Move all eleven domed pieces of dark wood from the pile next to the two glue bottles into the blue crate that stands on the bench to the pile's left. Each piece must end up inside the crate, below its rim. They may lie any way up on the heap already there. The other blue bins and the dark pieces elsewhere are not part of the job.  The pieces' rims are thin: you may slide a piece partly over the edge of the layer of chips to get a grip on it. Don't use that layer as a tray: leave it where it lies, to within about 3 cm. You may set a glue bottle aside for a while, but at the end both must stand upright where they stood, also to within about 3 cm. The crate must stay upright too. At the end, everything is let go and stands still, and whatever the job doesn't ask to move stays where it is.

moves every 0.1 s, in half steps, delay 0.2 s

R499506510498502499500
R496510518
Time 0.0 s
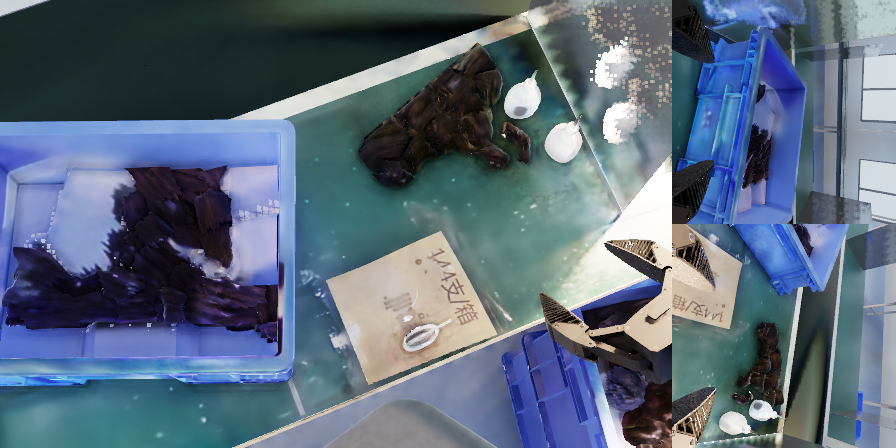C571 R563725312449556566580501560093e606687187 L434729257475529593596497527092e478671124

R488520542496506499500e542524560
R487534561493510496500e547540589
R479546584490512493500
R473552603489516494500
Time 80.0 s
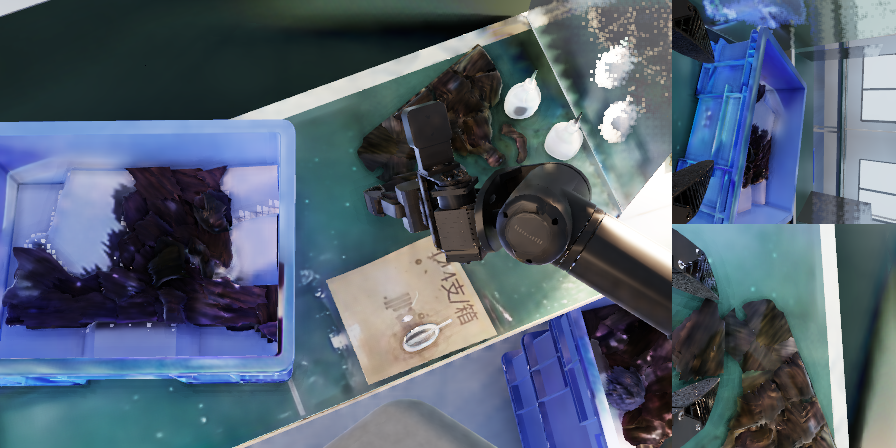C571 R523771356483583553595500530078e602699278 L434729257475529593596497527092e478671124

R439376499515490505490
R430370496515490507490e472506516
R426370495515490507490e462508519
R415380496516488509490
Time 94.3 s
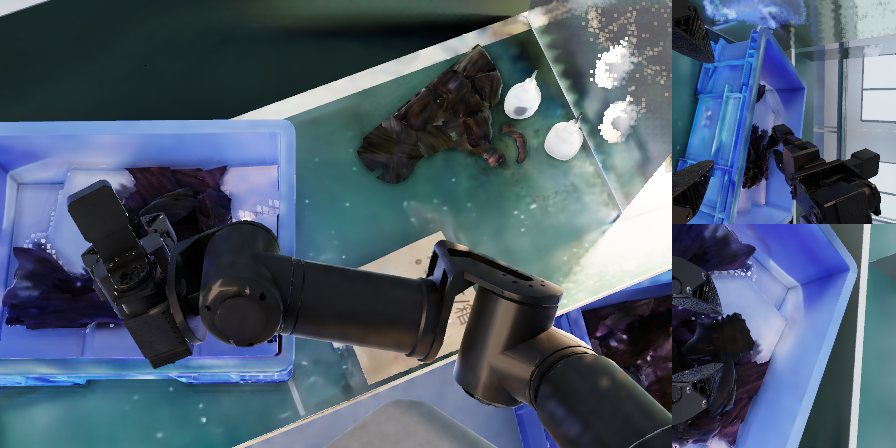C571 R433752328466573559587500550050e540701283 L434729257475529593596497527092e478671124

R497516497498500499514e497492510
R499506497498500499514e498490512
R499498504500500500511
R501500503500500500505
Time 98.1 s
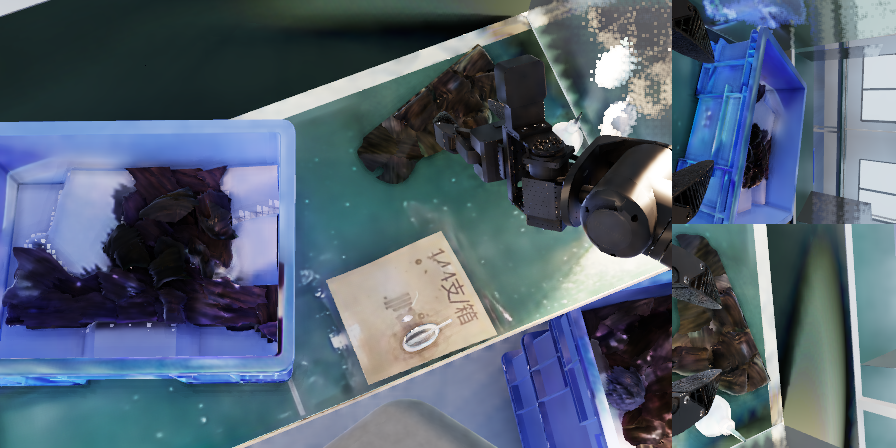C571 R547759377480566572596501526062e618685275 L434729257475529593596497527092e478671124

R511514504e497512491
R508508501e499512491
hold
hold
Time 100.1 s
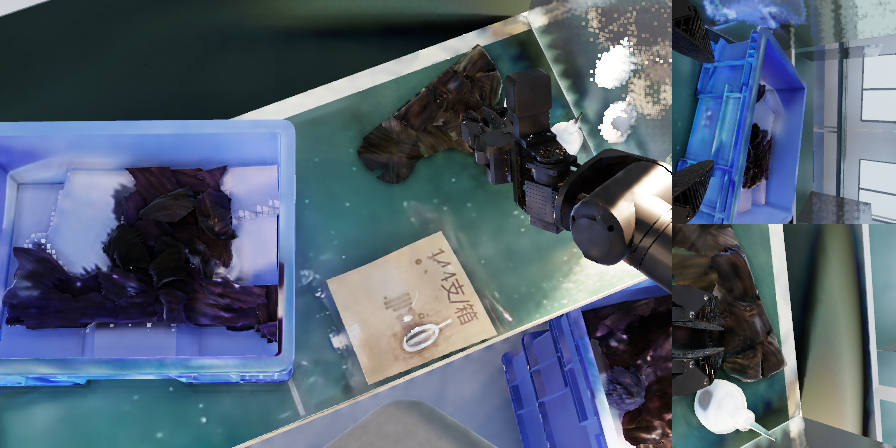C571 R551772380481566573597500524018e614692273 L434729257475529593596497527092e478671124

R513512445
R513514452496502499500e518500470
R510514463e512504476
R507512473
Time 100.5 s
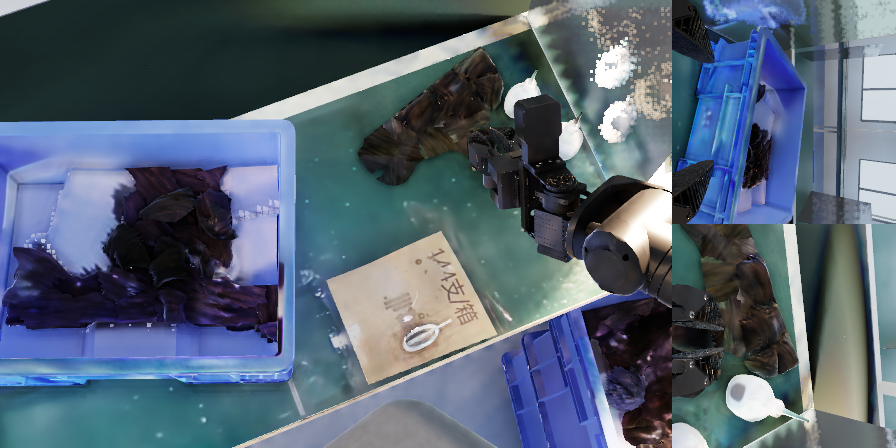C571 R553772372482566573597500524018e618690269 L434729257475529593596497527092e478671124

R503504484
R502496492
R501482496
R503470499
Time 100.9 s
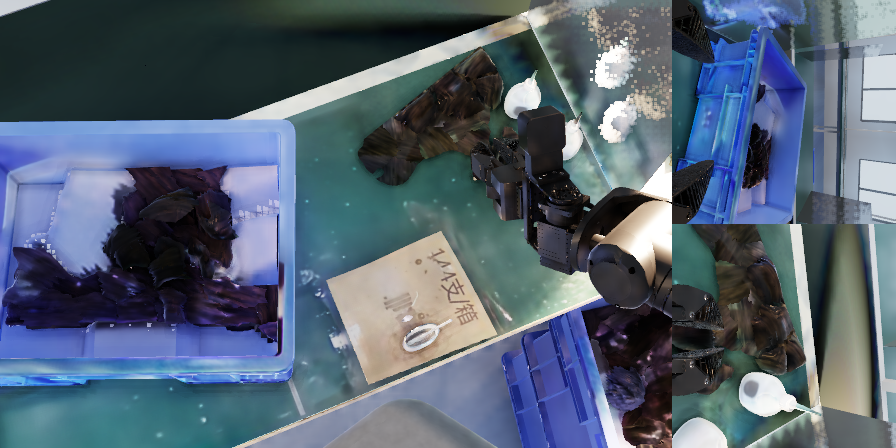C571 R553771369482567572597500523018e620690267 L434729257475529593596497527092e478671124

R502478492492514499540
R506494483482528498540
R497498476475536500540
R499494477473542500525
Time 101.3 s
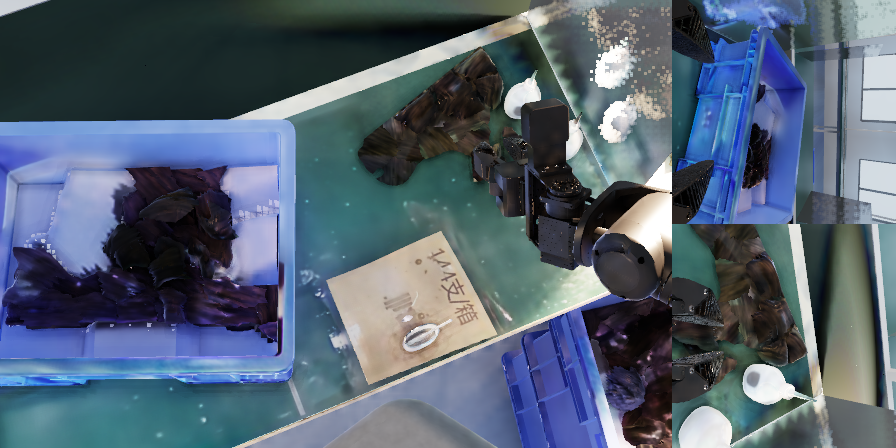C571 R555770366491573568599500513044e619690268 L434729257475529593596497527092e478671124

R494494486479532501514e460538508
R494496494487520502507e469528505
R502496501496510501500
hold
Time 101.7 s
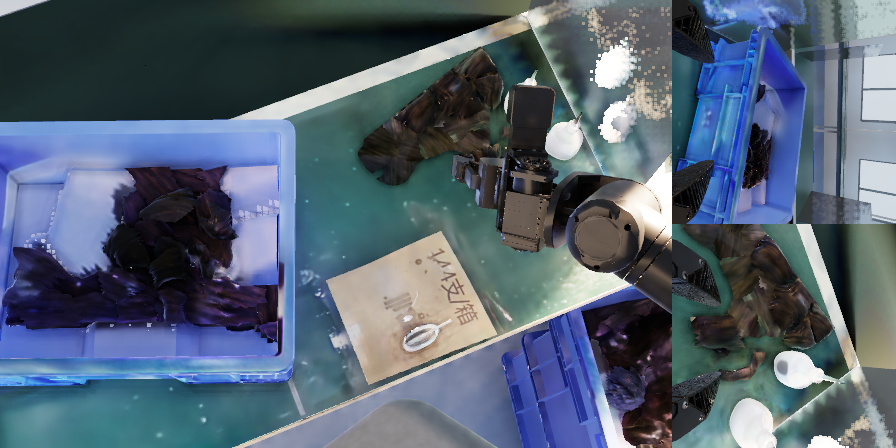C571 R555769362506583556599500490069e613695270 L434729257475529593596497527092e478671124

hold
hold
R497504497500506500479
R492508493500510500479
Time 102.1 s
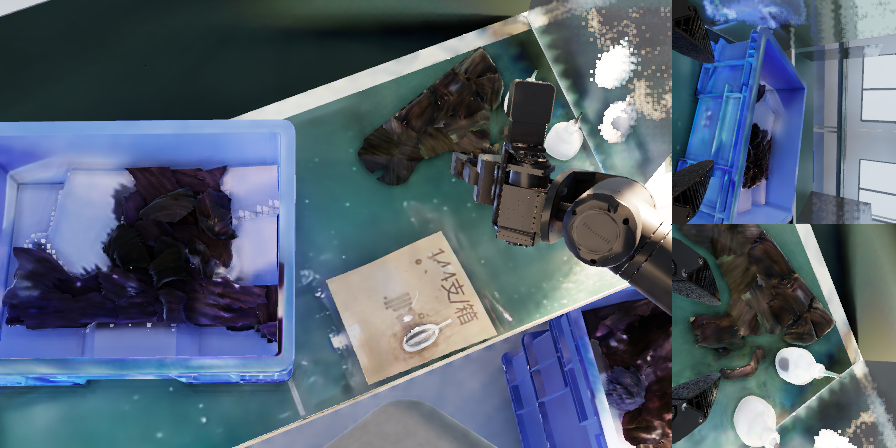C571 R555769362507583556599500488068e611698269 L434729257475529593596497527092e478671124

R483522486500512500483
R482534484498512499493
R487534487498508499500
R495524496
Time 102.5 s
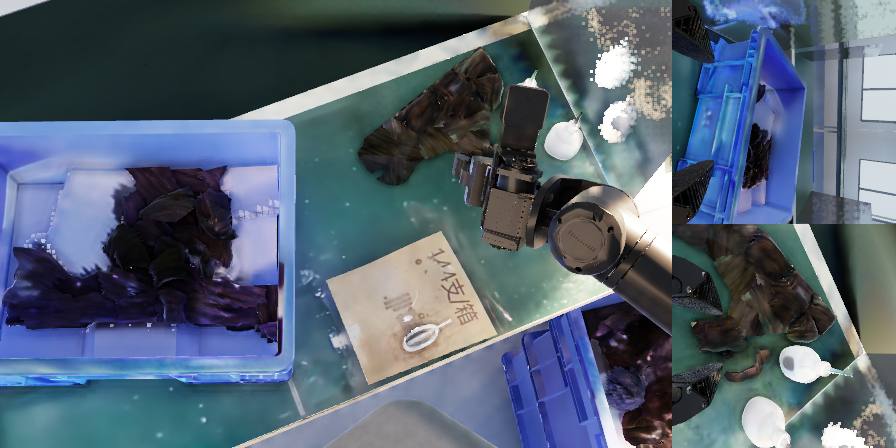C571 R553773360511583555598500481050e609700269 L434729257475529593596497527092e478671124

R500512500500500500471
R499506497500498500472
R501502498500500500478
R501502498500500500485
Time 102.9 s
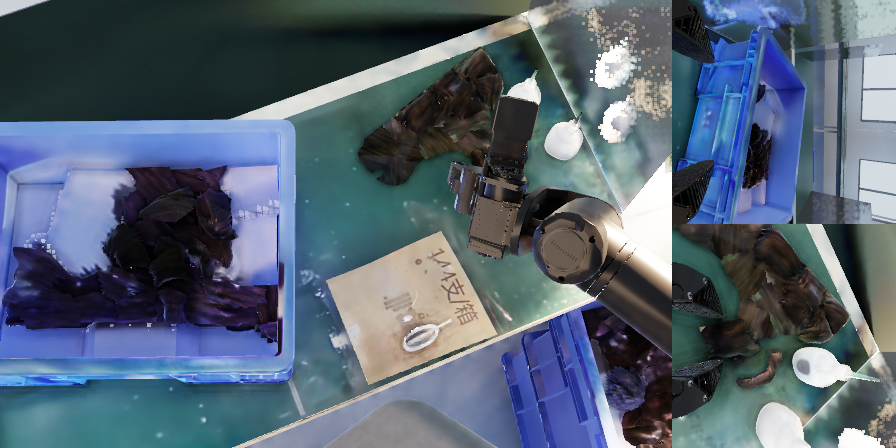C571 R552775360511583555598500479037e607702268 L434729257475529593596497527092e478671124

R499502497500500500485
R501502498500500500485
R500502500
R498500499
R498500499
hold
R500498500
R500492500
R498474499
R500456500
R484436503504492501490
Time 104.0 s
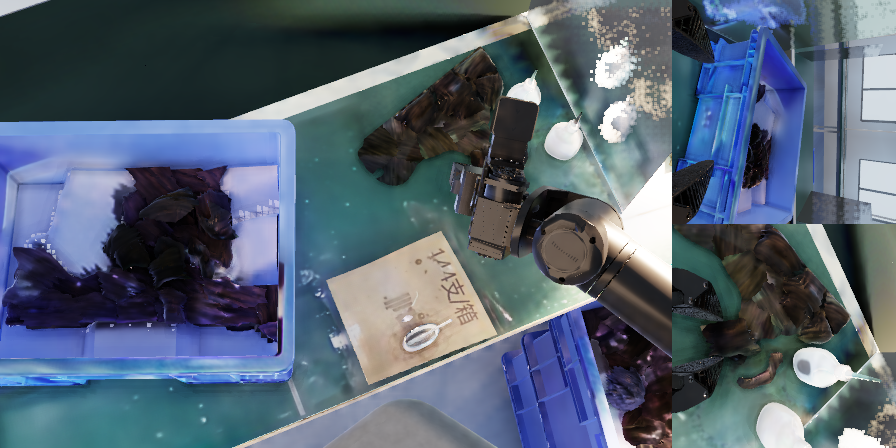C571 R552773359512583555598500480037e608701268 L434729257475529593596497527092e478671124

R470424503506484502490
R437408499510470501490
R415398496513460500490
R404394492514454502490
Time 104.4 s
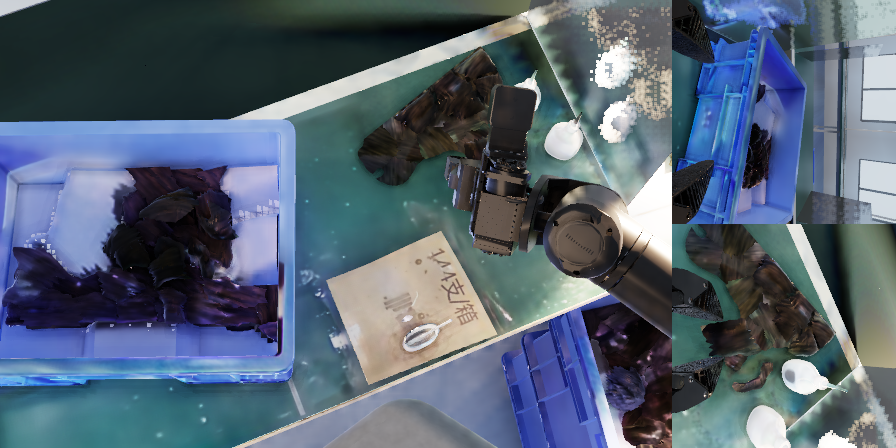C571 R546760359505581558600500492037e610698271 L434729257475529593596497527092e478671124

R402394492516454503490
R400398491514456502490e481490532
R390406488514456502490e467496538
R379420490511464506490
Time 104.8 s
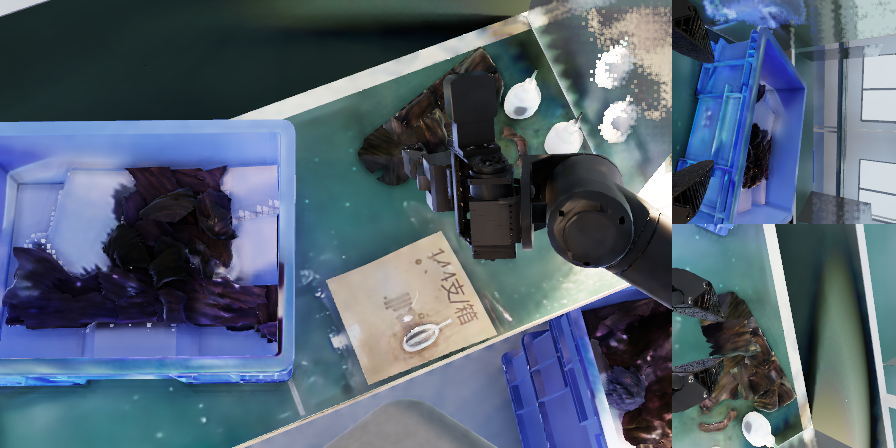C571 R526741355484576563597500525037e608694277 L434729257475529593596497527092e478671124

R371436488508468502490
R364464484504474501490
R364478486502480501490
R363490481500484500490
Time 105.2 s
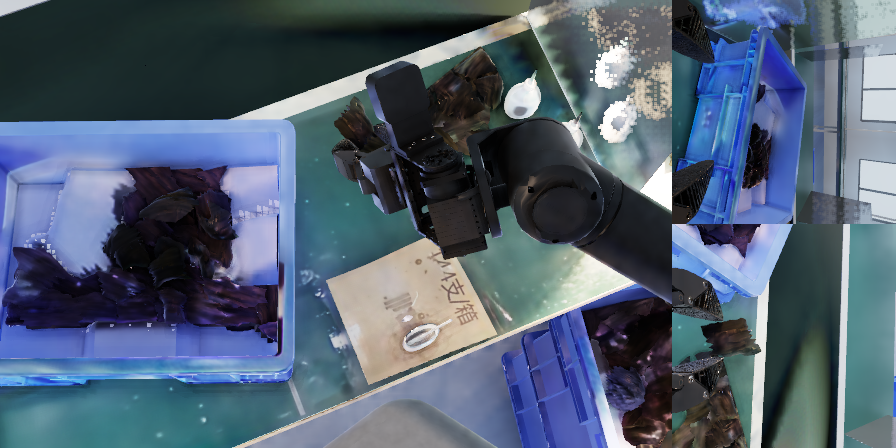C571 R497729352467572560587500549037e592696287 L434729257475529593596497527092e478671124

R363492483500484500490e381514525
R363496483500484500490e381506518
R363496483499484502490
R363496481500484500490
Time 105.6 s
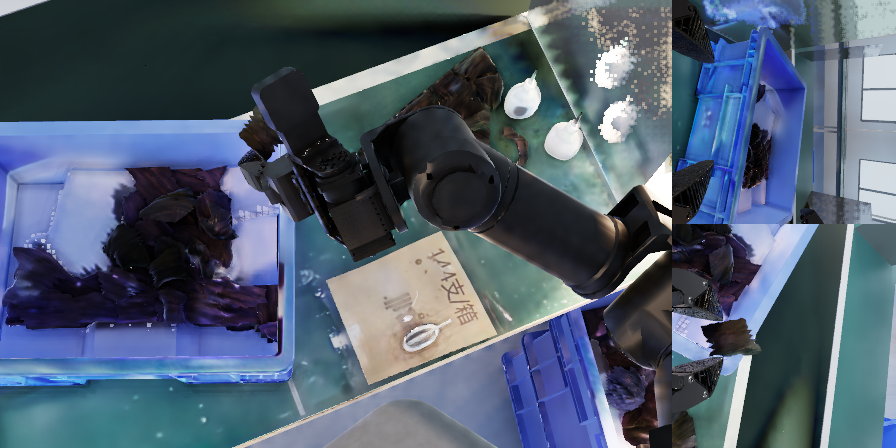C571 R469728348460573556581500558037e570696292 L434729257475529593596497527092e478671124

R363496481501484498490
R368516480500484500490
R375536483500484500490
R413580489503492499490
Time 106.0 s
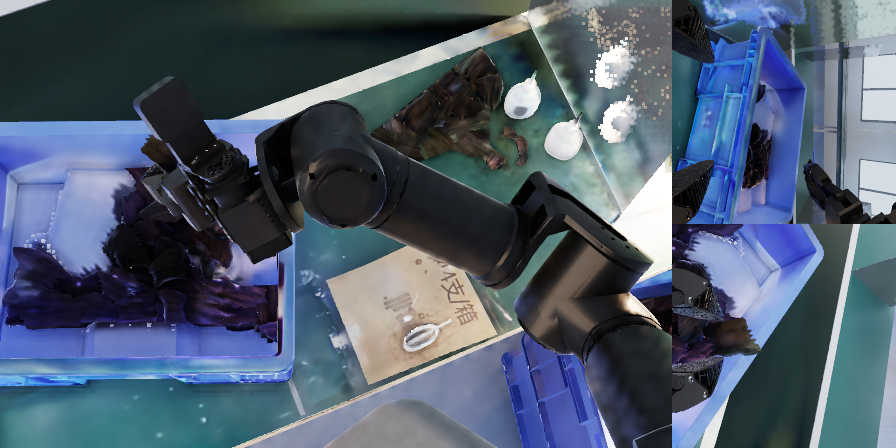C571 R441731344453573550574501568037e551694293 L434729257475529593596497527092e478671124

R446606493504498501490
R477614493
R488600492
R490562497502500501490e496502494
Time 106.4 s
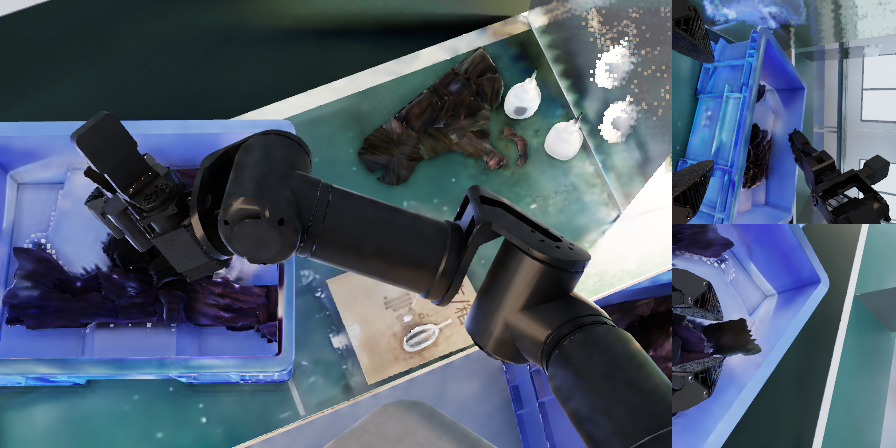C571 R430749342451571550572500570037e542694291 L434729257475529593596497527092e478671124

R497540497e499498502
R502518501501500498514
R503504505500500500514
R499498504500500500512
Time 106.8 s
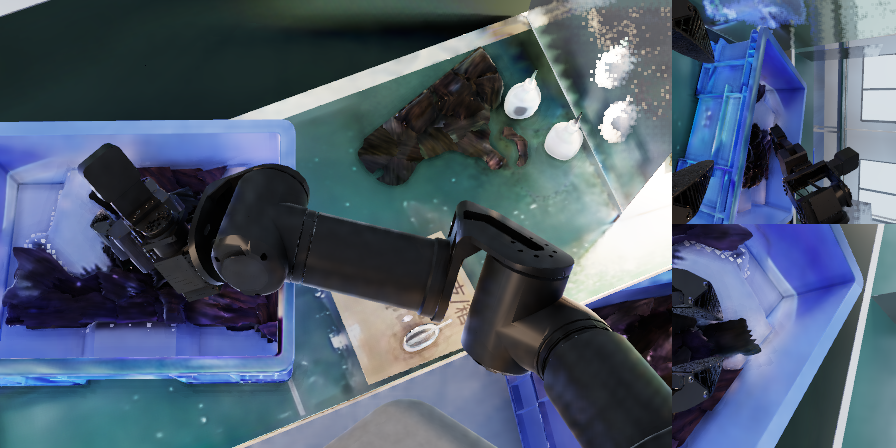C571 R429757342451571551572500570038e541695290 L434729257475529593596497527092e478671124

R499498502500500500505
hold
hold
hold
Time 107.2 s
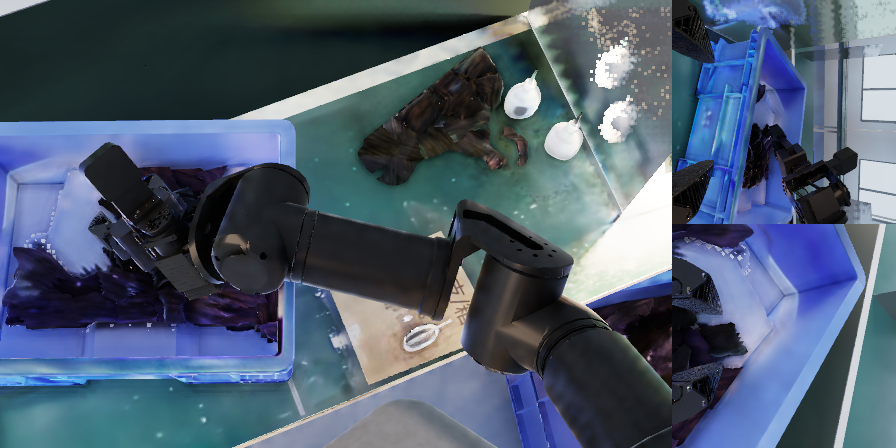C571 R429757342451571551572500570049e541694290 L434729257475529593596497527092e478671124

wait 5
R501488503
R503476503
R508442507
R514420509498502499500
R535396522498502499500
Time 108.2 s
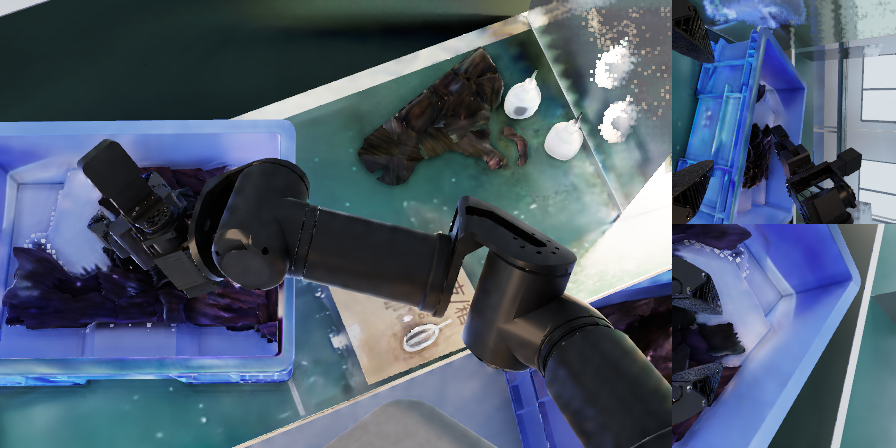C571 R430752341451572550571500570049e543693292 L434729257475529593596497527092e478671124

R559388534496500499500e546460546
R594422553500502500500e579472542
R618456565
R633492562502504501506
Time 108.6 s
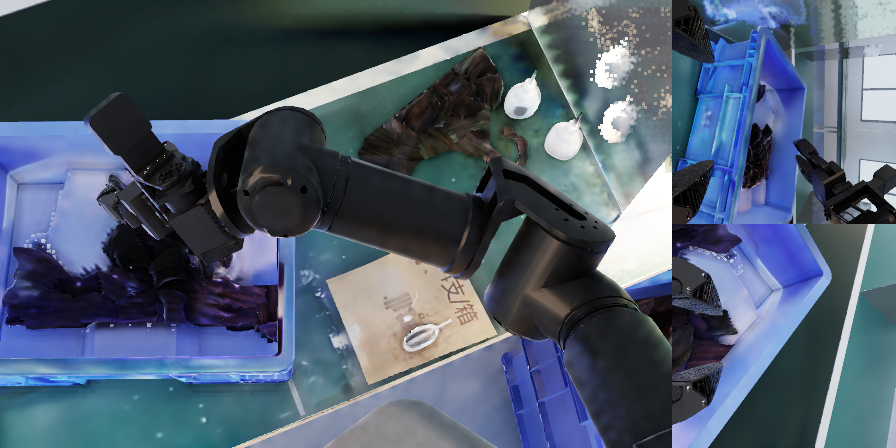C571 R445732349452573549572500570049e555688298 L434729257475529593596497527092e478671124

R630498559499504502506
R631502555500504500507
R633500557502504501505e599498486
R633502557500504500505e595496480
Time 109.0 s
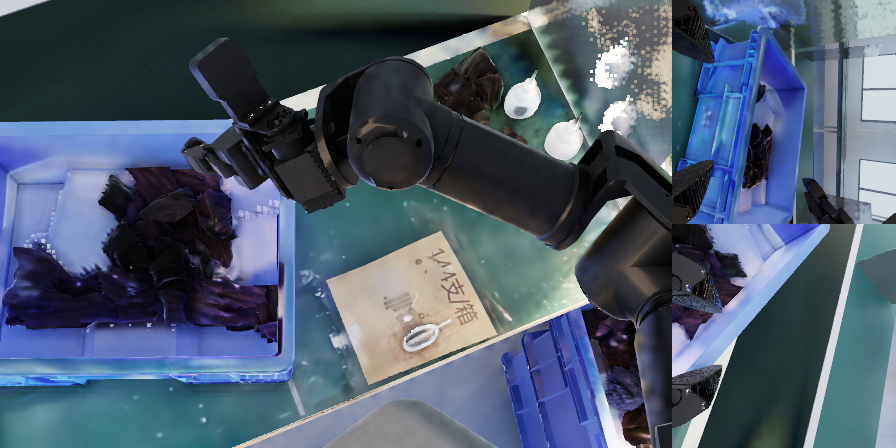C571 R471731361453572550573500568055e576686300 L434729257475529593596497527092e478671124

R632502559
R633506562502504501505
R635512562
R628544554497506495500
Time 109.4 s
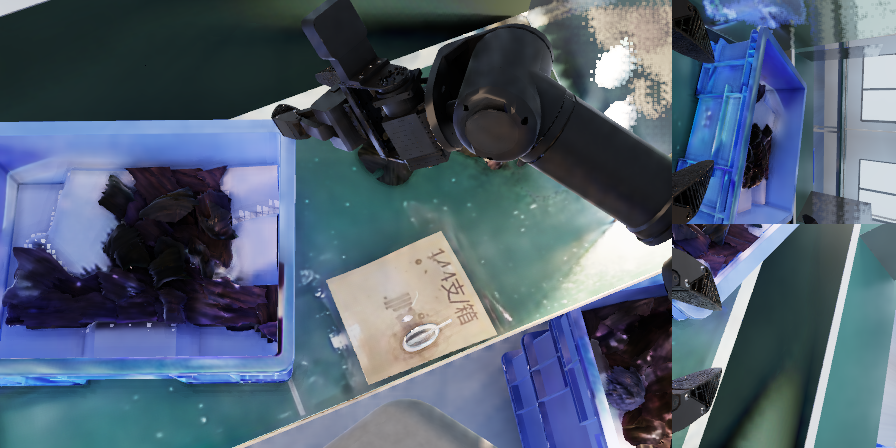C571 R498732373453572551574501567060e594683297 L434729257475529593596497527092e478671124

R620566551492510491500e531500481
R597598538487510489500e502518488
R580614532485512489500
R556608520486510491500
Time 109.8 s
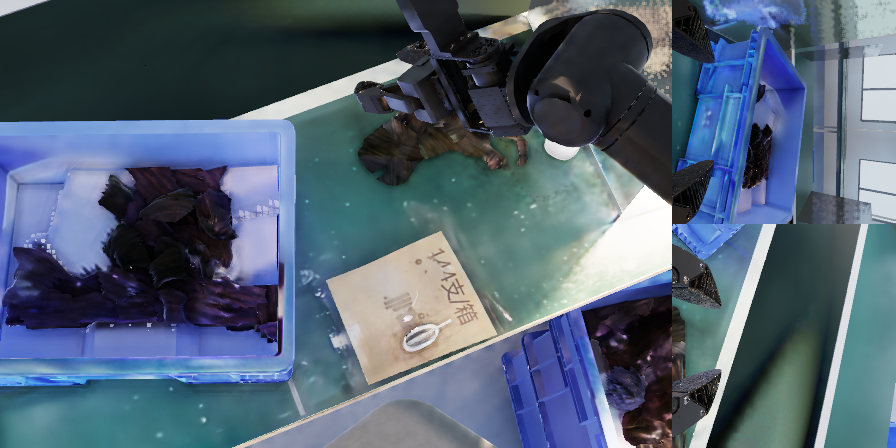C571 R518743382459576550577499564062e601681294 L434729257475529593596497527092e478671124

R544592514488508492500
R529562509492506493500
R517540506495504496500
R505516504
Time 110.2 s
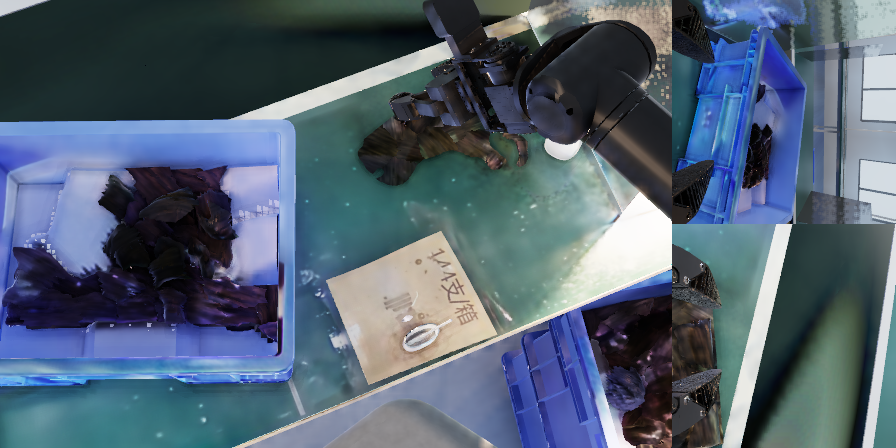C571 R528762385467582546581500559062e598684294 L434729257475529593596497527092e478671124

R504506501
hold
hold
hold
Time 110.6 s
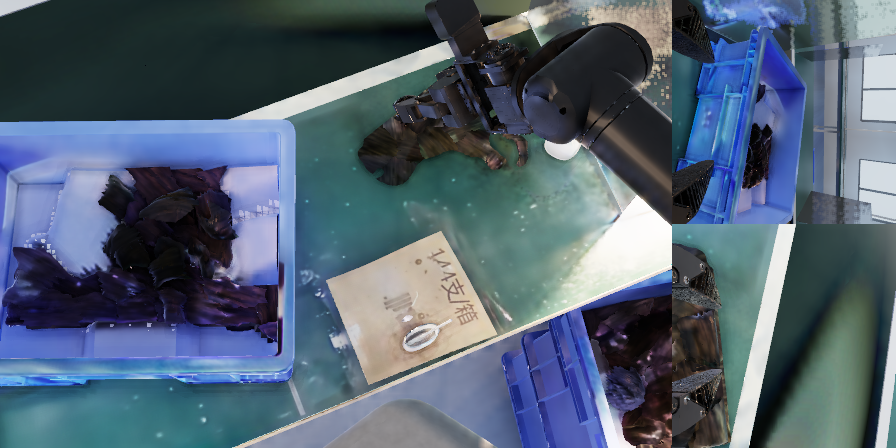C571 R528763386467583546581500558062e596684295 L434729257475529593596497527092e478671124

R497506503500500500466
R494510506500500500466
R487522513500498500473
R484532518500498500489
R486540512
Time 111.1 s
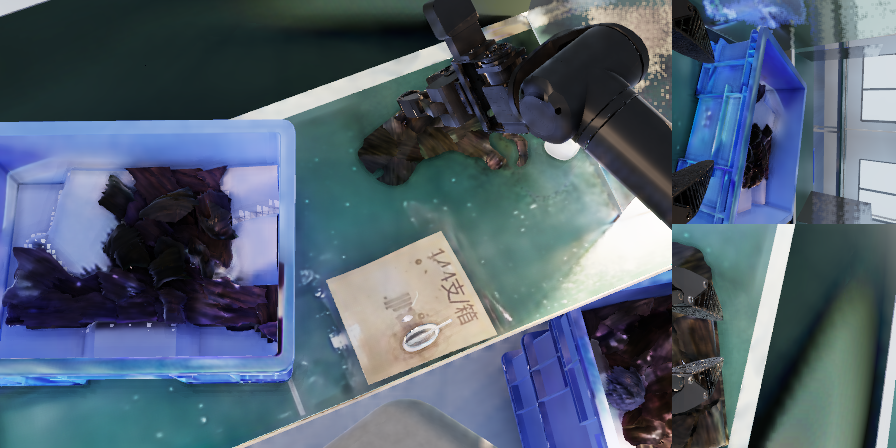C571 R527766388467582546581500559030e593685296 L434729257475529593596497527092e478671124

R489542509
R496534505
R499524502
R503510497500504500500
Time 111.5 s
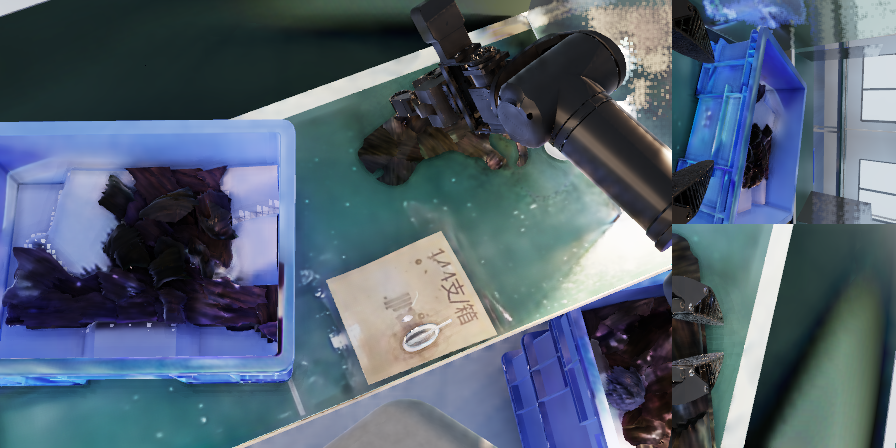C571 R525773389467583545581500559028e589687296 L434729257475529593596497527092e478671124

R503504490500506500500
R507500479500510500500
R514500471498516499500
R513502458498520499500
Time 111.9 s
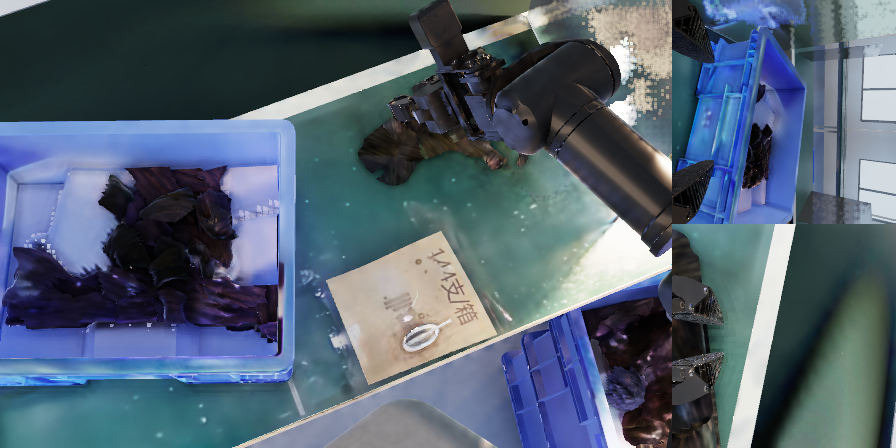C571 R525774388469583547583500555028e590689295 L434729257475529593596497527092e478671124

R514504450500524500500
R512506451499520502500
R510506457497516501500
R509504471498512499500e507524473
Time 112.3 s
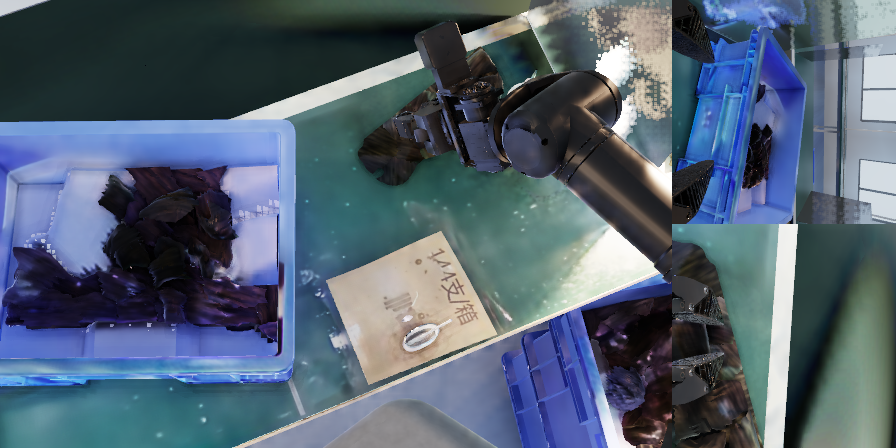C571 R528774379478583552591499541028e595694288 L434729257475529593596497527092e478671124

R504502482499508502500e501520477
R500494494
R500486500
R499474504
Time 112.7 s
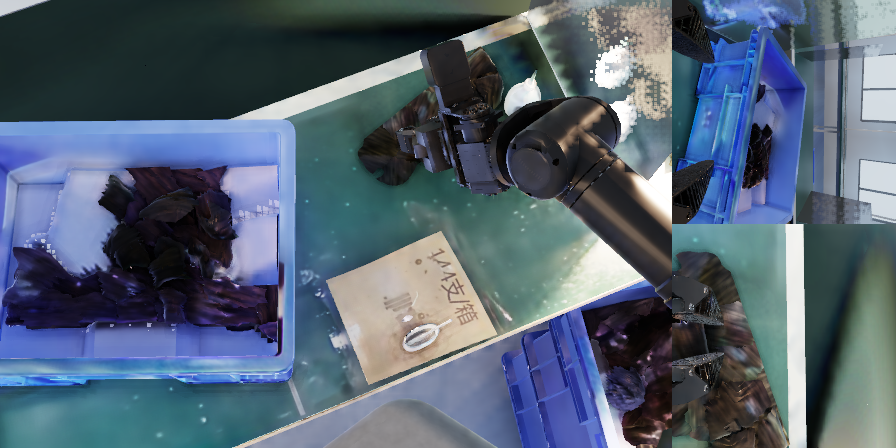C571 R529774376480583552593500536028e596696285 L434729257475529593596497527092e478671124

R501464504
R502474501501478496540
R503490497501454492540
R511500493501430484535
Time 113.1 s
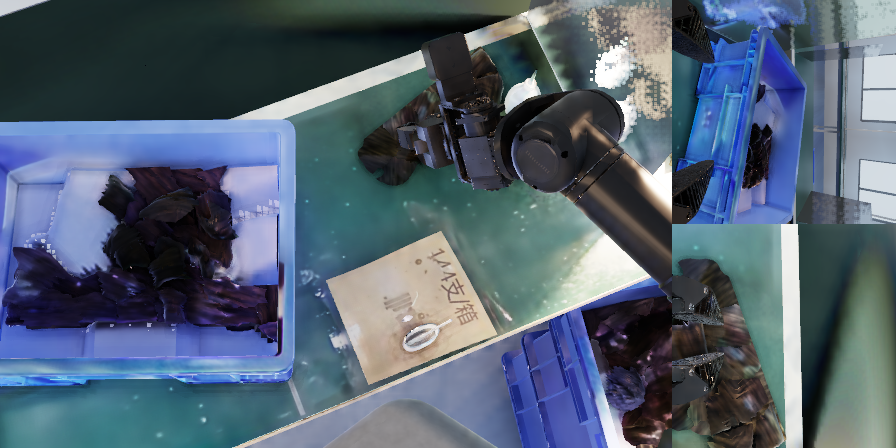C571 R528769375475583549588499547046e598692288 L434729257475529593596497527092e478671124

R509500492500422481517
R512500495500448485507
R513500494500442485500
R511506485499416483500
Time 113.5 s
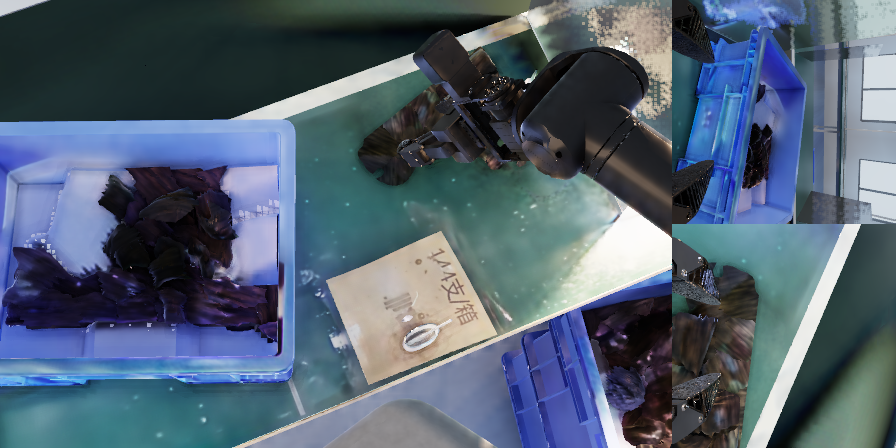C571 R529768374464586537562492578071e601683293 L434729257475529593596497527092e478671124

R521504488501406477500
R523506486499410477500
R518506489499416479500e459496524
R517506493500418481500e444506524
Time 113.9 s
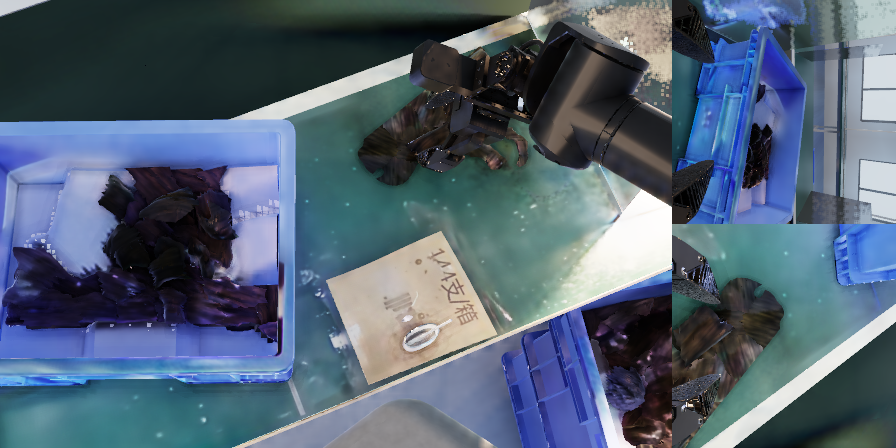C571 R530769370459591510500489599071e599677298 L434729257475529593596497527092e478671124

R511504497500444487500
R511502504501468492500
R506502502499486496500
hold
